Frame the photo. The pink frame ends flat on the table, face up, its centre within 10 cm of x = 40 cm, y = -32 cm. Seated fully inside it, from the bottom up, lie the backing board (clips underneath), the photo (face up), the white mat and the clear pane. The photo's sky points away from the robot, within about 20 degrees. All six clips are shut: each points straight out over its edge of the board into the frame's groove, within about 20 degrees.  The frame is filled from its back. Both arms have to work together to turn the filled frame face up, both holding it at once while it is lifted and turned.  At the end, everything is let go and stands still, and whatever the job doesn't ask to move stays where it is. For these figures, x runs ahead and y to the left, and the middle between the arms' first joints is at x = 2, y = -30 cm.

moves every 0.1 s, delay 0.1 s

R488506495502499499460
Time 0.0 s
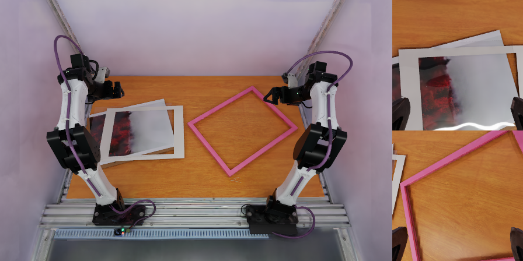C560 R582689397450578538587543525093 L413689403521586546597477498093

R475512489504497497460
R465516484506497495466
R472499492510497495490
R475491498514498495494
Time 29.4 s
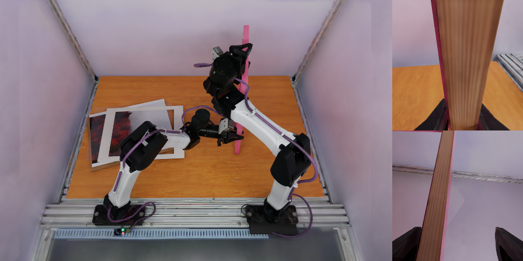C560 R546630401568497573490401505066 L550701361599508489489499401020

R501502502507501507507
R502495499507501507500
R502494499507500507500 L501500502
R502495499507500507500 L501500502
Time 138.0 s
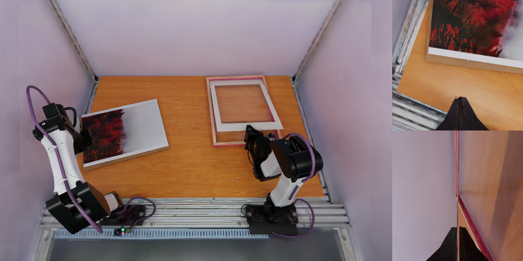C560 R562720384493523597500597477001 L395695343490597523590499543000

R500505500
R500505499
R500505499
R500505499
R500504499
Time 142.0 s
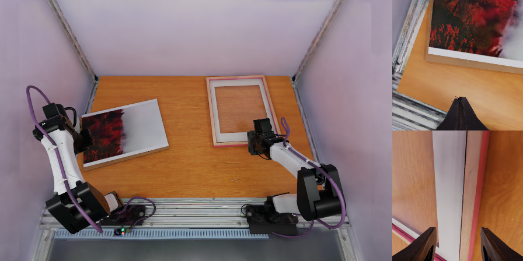C560 R564727369496584554506554416039 L395695343490597523590499543000

R496489511506501502500
R498495506504500501500
R499499502
hold
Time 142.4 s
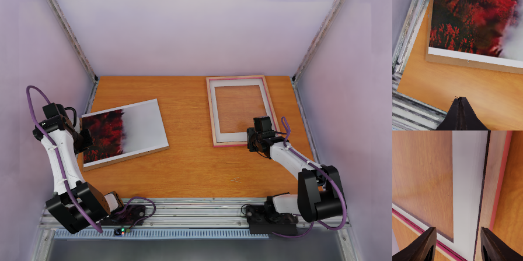C560 R563723372495581559504559420039 L395695343490597523590499543000

R501502498
R501503497
R501503497
R501503497
R501503497
R501503497
R501503497
R501503497
R484502499499489497491
R466500501500478494491
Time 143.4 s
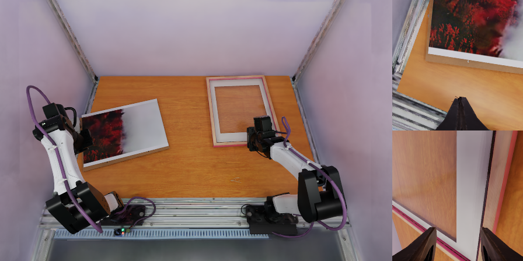C560 R563723373494580560504560420038 L395695343490597523590499543000

R450499502501468491493
R443497505502463490500
R442494509504462490500
R442493509506461491500
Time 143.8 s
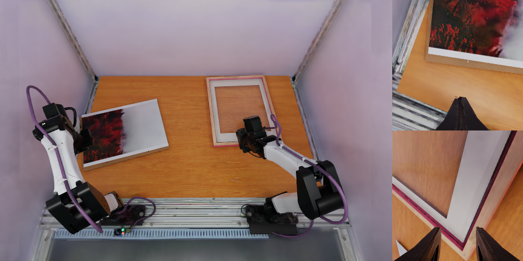C560 R549723372484581557530559425031 L395695343490597523590499543000

R440493508507461491500
R439494507508460491500
R437493508510460492500
R436492507511460493500
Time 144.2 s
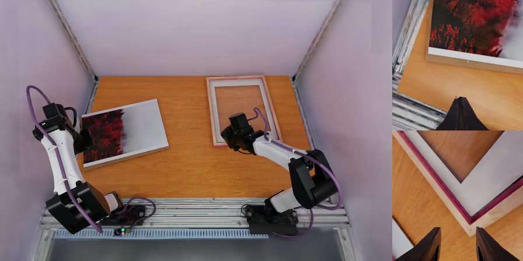C560 R532722372470581551560557444031 L395695343490597523590499543000

R436492506512460494500
R435492505513460495500
R434493504514460495500
R434494502515459496500
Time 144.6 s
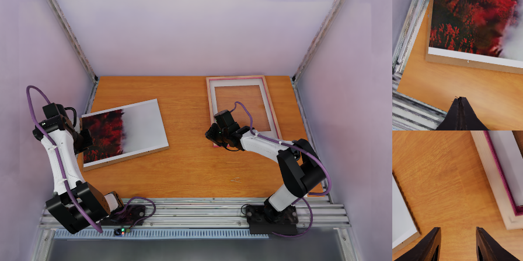C560 R514722373458579544579556475031 L395695343490597523590499543000

R433494500516459497500
R433493499516459498500
R433493497517460499500
R433493496517460499500
